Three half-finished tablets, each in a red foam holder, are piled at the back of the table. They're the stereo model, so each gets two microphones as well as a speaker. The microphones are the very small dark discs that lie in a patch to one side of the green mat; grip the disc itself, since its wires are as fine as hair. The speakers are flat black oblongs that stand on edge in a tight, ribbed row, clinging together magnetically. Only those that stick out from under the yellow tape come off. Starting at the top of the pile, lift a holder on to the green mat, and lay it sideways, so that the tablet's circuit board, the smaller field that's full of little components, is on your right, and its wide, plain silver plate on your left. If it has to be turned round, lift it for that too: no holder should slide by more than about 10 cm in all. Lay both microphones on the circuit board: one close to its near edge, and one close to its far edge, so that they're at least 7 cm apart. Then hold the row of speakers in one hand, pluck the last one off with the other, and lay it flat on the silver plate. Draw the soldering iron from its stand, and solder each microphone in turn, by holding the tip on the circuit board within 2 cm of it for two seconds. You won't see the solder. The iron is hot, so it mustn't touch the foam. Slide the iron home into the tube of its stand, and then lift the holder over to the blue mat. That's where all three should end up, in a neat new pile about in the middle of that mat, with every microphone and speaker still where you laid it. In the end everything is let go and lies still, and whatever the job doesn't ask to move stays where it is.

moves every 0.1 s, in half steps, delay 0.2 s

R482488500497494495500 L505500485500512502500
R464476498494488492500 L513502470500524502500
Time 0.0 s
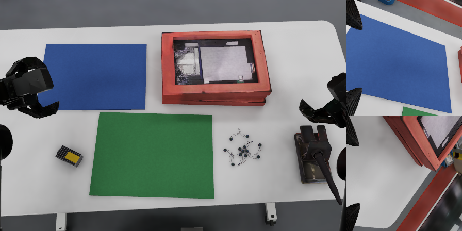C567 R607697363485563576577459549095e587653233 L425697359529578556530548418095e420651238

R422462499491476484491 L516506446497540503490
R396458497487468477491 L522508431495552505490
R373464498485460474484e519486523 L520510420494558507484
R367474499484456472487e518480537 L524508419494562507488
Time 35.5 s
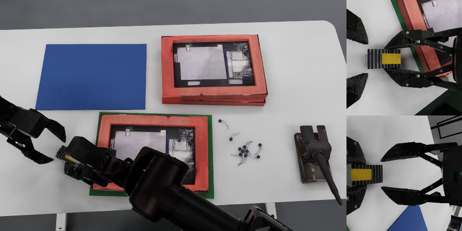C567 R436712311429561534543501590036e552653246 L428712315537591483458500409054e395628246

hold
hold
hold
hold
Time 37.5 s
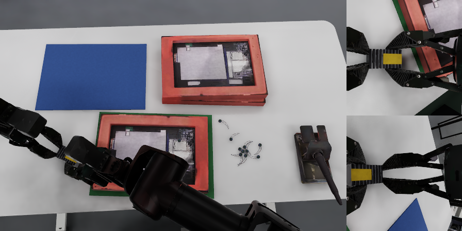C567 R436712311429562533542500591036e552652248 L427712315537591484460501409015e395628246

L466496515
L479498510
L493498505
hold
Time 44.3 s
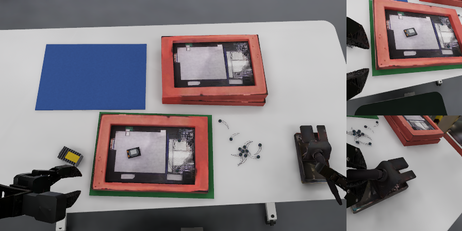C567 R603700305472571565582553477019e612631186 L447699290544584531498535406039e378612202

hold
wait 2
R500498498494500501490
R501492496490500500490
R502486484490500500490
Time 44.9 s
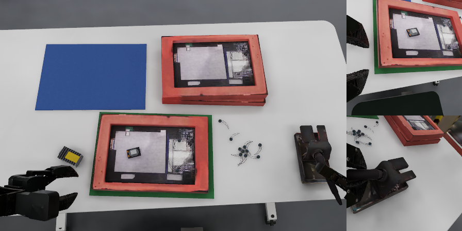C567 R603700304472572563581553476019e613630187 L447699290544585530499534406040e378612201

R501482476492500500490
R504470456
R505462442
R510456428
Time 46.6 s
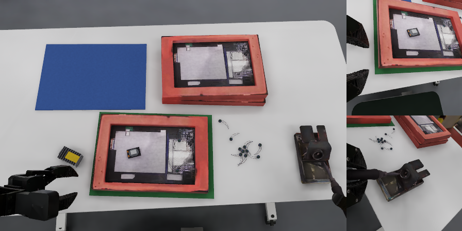C567 R604687283472575560581551473019e608622170 L447699290544585530499534406040e378612201

R475498501496502501490
R451496501491506502490
R406496506486508507490
R378498505481510510490
R357496507481512512490
R351494507479512512490
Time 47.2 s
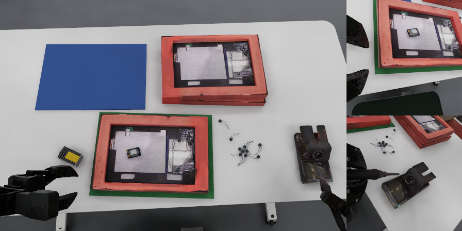C567 R591686284475580554578550461019e607625172 L447699290544585530499534406040e378612201

R342494508479512512490
R344492510479510512490
R340490511480510514490
R341488514480512514490
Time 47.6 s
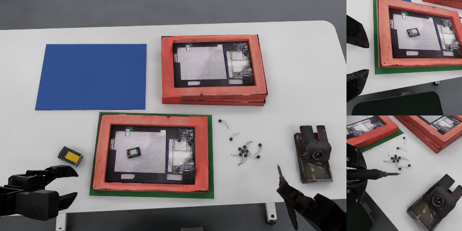C567 R565686285477587543569546444019e603634179 L447699290544585530499534406040e378612201

R341488515480512514490e444582592
R340486519480512514490e441574606
R343488516480510514490
R341490515480510514490
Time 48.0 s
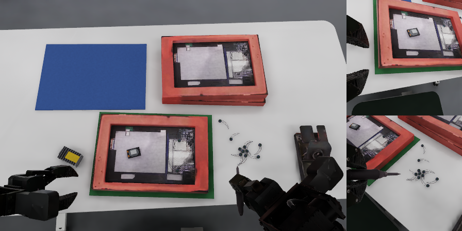C567 R537685288476592532558540429019e597646197 L447699290544585530499534406040e378612201

R369498509481506504490e558452763
R381504508479508501490e512442757
R410508508484508498490e485448704
R436508510491506496490e470460645
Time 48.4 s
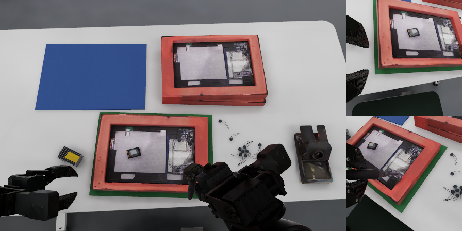C567 R512683290468592523547537420019e598647228 L447699290544585530499534406040e378612201

R470502508
R490500500
R501504496
R501504496
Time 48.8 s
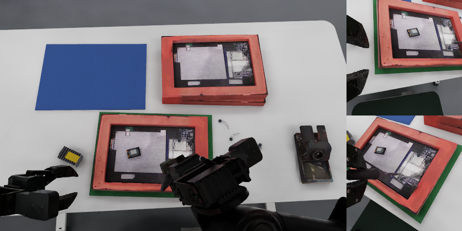C567 R504683292469593520545533417019e595642248 L447699290544585530499534406040e378612201

R501506496
R501506496
R501504496
hold
hold
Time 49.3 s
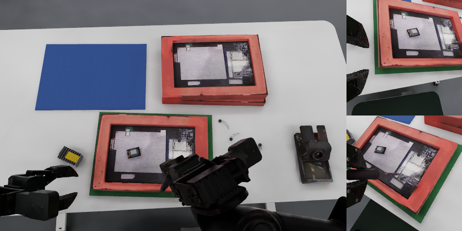C567 R504683291470593520546533417019e595642248 L447699290544585530499534406040e378612201

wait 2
R498506502
R498512502
R496512501e506484520
R495512497e506480526
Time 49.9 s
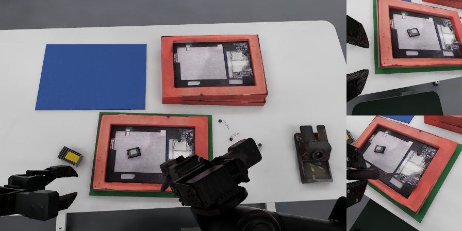C567 R504684292470593520546533417019e596642249 L447699290544585530499534406040e378612201

R499510504
R498508502
R500508500e506484520
R498506498e507478524
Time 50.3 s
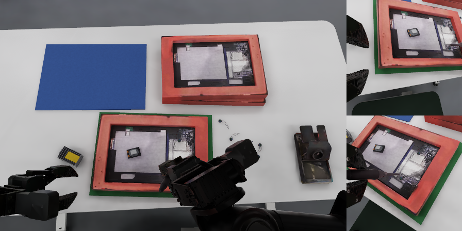C567 R503687292470593520546532417019e596639252 L447699290544585530499534406040e378612201

R502502500
R500502500
R498504500
R498504500e504482519
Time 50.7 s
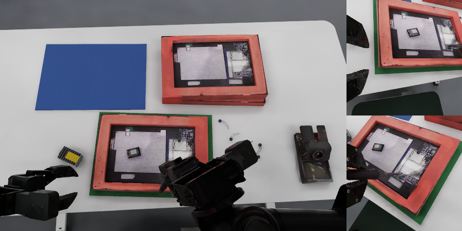C567 R503688292470593520546532417019e597636255 L447699290544585530499534406040e378612201

R498506498e505478524
R500500500
hold
hold
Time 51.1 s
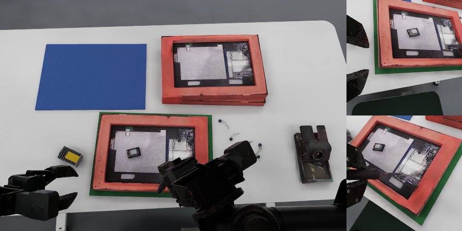C567 R503688292470593520546533417019e598635257 L447699290544585530499534406040e378612201

hold
R498502498
R498504498
R498504500
R498504500
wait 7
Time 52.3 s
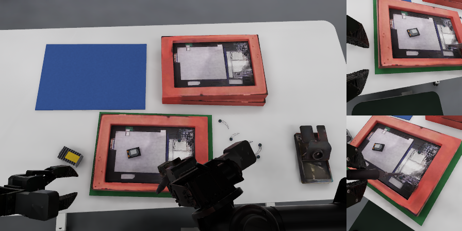C567 R502688292470593520546533417019e597635258 L447699290544585530499534406040e378612201

hold
hold
hold
hold
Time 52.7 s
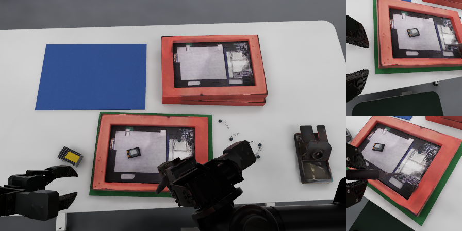C567 R502688292470593520546533417019e597635258 L447699290544585530499534406040e378612201

hold
hold
hold
hold
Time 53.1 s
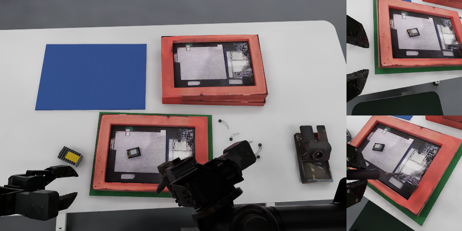C567 R502688292470593520546533417019e597635258 L447699290544585530499534406040e378612201

hold
hold
hold
hold
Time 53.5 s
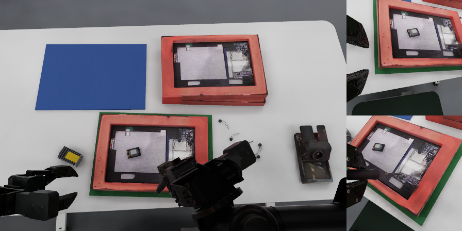C567 R502688292470593520546533417019e597635258 L447699290544585530499534406040e378612201

hold
hold
hold
hold
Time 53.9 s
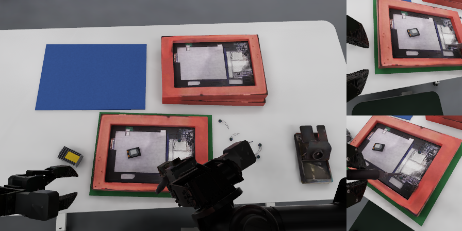C567 R502688292470593520546533417019e597635258 L447699290544585530499534406040e378612201

hold
hold
R505482507
R505462515
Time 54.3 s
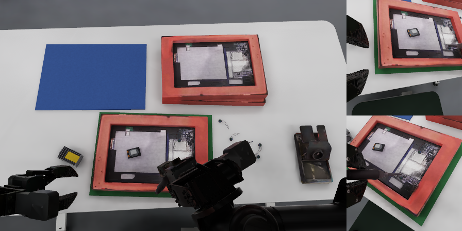C567 R502688292470593519546532417019e597634258 L447699290544585530499534406040e378612201

R511464560
R514472602e515464524
R520494595e514470518
R514504567
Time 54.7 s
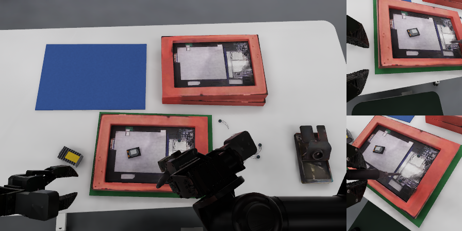C567 R504686299470594517547530417019e598632260 L447699290544585530499534406040e378612201

R506514530
R504510517
R501506504
R501504504
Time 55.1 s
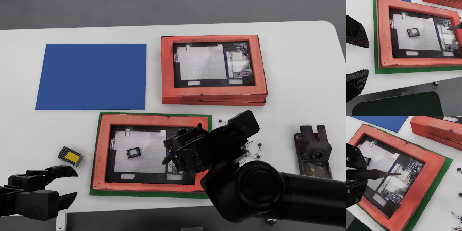C567 R505688307470594519547532417019e599629262 L447699290544585530499534406040e378612201

R503502507
R505500507e505492503
R505500507e505492503
R506500508
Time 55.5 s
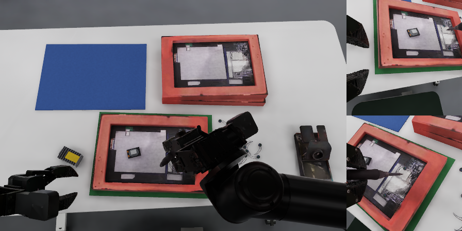C567 R505689307469593519546532417019e599630261 L447699290544585530499534406040e378612201

R505500503
R505500503
R503500503
hold
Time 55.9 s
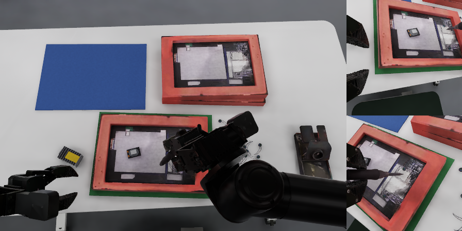C567 R505689307470593520546532417019e599629262 L447699290544585530499534406040e378612201

hold
hold
hold
hold
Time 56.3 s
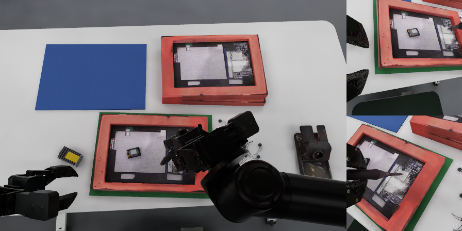C567 R505689308470593520546532417019e599629262 L447699290544585530499534406040e378612201

hold
hold
hold
hold
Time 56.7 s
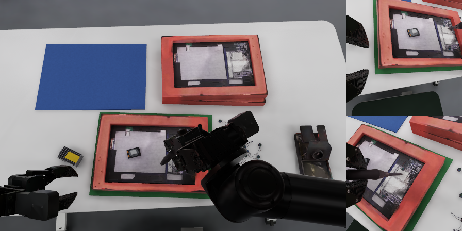C567 R505689308470593520546532417019e599629262 L447699290544585530499534406040e378612201

hold
hold
hold
hold
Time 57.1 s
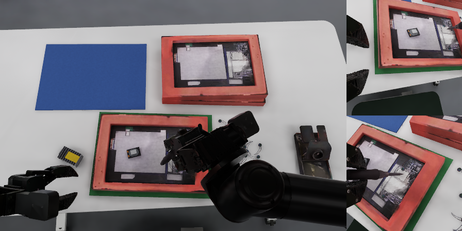C567 R505689308470593520546532417019e599629262 L447699290544585530499534406040e378612201

hold
hold
hold
hold
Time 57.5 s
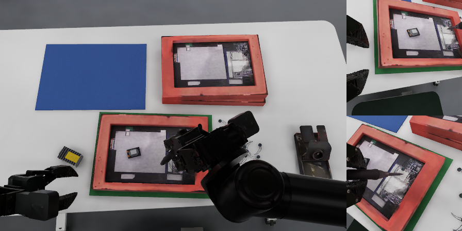C567 R505689308470593520546532417019e599629262 L447699290544585530499534406040e378612201

hold
hold
hold
hold
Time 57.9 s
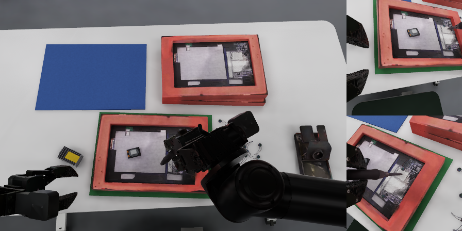C567 R505689308470593520546532417019e600629262 L447699290544585530499534406040e378612201

R504474499 L524500501
R507448497 L547500500
R552452487508488500490 L592494502
R601470478516482500490 L620492504
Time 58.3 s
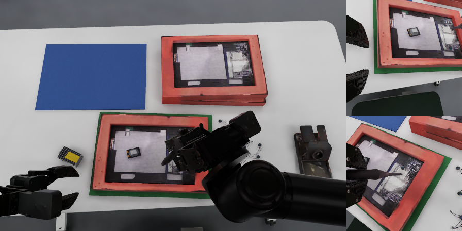C567 R508684306470593519548532418019e606625258 L452700290542585530499534406040e381619204

R642494468517482496490 L644486506503502495500
R646500463517480496490 L650486509503502495500
R649502466517482496490 L636488506
R653504465518482494490 L622488505
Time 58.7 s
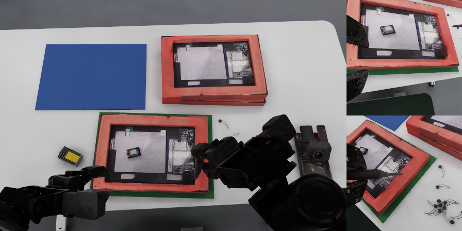C567 R528683300467591525559541430019e622611244 L473700291542585531500534406040e389632210

R655504465518482492490 L583490504
R657506466516482491490 L557494503
R657510466516482491490 L524498503
R658514462514482491490 L512500501
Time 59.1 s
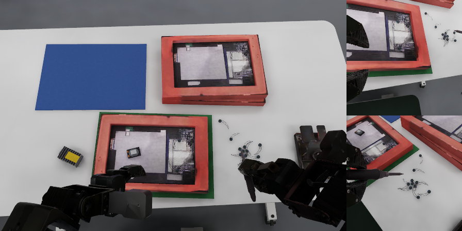C567 R556682294464587533569549446019e634586223 L491698291544584531500535406040e401644217

R654514461514482491490e485402458 L502500500
R654514463514482491490e483420476
R637512465512482492490
R623510474512486494490
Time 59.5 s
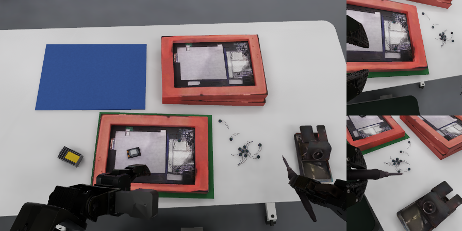C567 R585684287462584539577552463019e633567211 L492699291544584531499535406040e402646219

R587512477505490495490
R562510481503494497490
R525504491
R510504494
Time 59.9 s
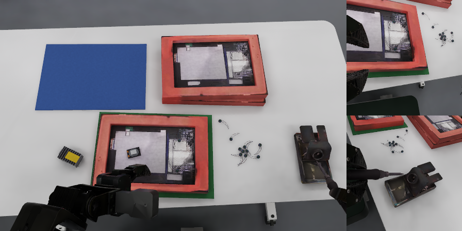C567 R603685284461582541581552474019e632562209 L492699291544584531499535406040e402646219

R497502497
R497502497
R497502497
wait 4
R498506510502502500490
R496514520503506503490
R497516524503508505490
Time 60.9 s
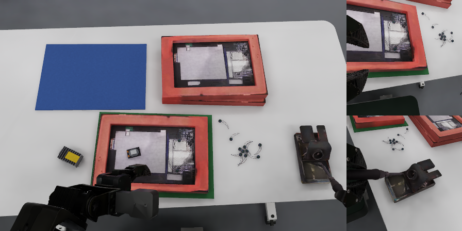C567 R604687284461582542581552473019e632563210 L492698291544584531499535406040e402646219

R500514520501506504490
R502510517
R503506515502502502490
R500504516501502504490
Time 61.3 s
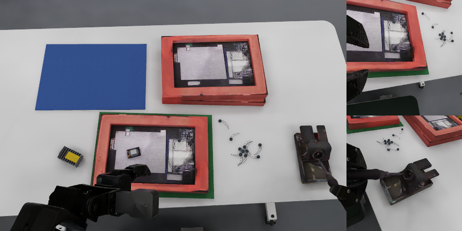C567 R604690287460581544579554471019e633566212 L492698291544584531499535406040e402646219

R500504516501504504490
R500502518501502504490
R501500521501502504490
R503500523
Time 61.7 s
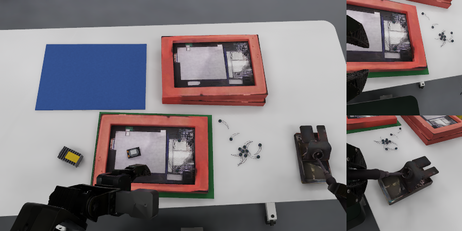C567 R604691289458580544576557469019e634569213 L492698291544584531499535406040e402646219

R501500521503502503490
R501498515
R502496511
R502496509
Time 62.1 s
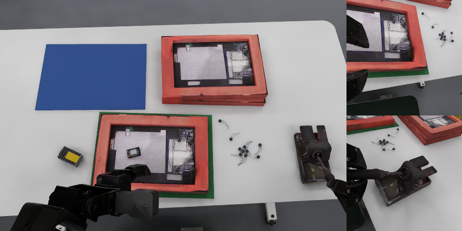C567 R604692291458579544575558468019e634570214 L492698291544584531499535406040e402646219

R500496508
R500494508
R503494507
R501496506
R501496506
R501496504
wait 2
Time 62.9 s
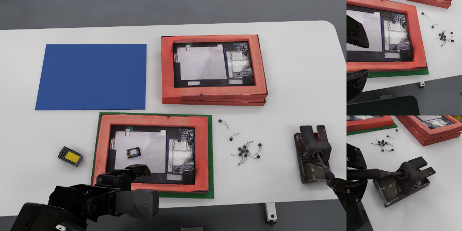C567 R604691291458579545575558469019e634571214 L492698291544584531499535406040e402646219

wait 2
R499508514
R500518529
R498522538
R497522540
R496518534
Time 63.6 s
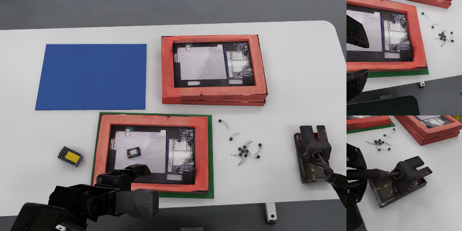C567 R604694296458579545575558469019e635574216 L492698291544584531499535406040e402646219

R497514524
R496512518
R496510516
R498506510
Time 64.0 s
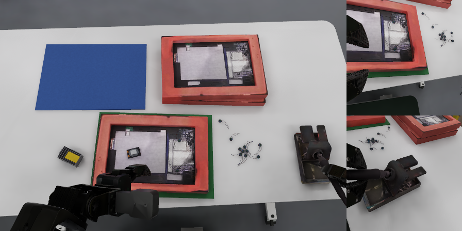C567 R604697301458579545575558469019e635580219 L492698291544584531499535406040e402646219

R501502504
hold
hold
R501504506502498498490 L498520500
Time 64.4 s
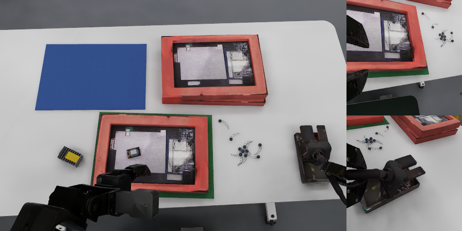C567 R604698302458579545575558469019e635582220 L492699291544584531499535406040e403646218

R501508513504498499490 L498542498
R500506510504500501524 L495554493
R501504504502502500524 L495552493
R500504498500500500521 L497536497
R499506494498500500510 L496524499
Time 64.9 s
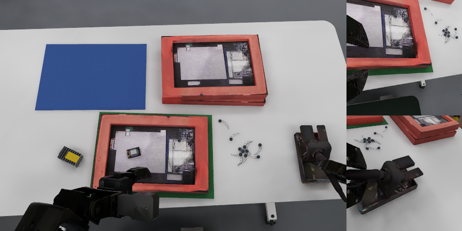C567 R604698305458577547575559471036e635582220 L492707291544584531499535406040e403646216

R497506493 L498510502500498500460
R497504493 L498504500500498500460
R499504496 L500502500500500500469
R501504496 L498502500500500500479
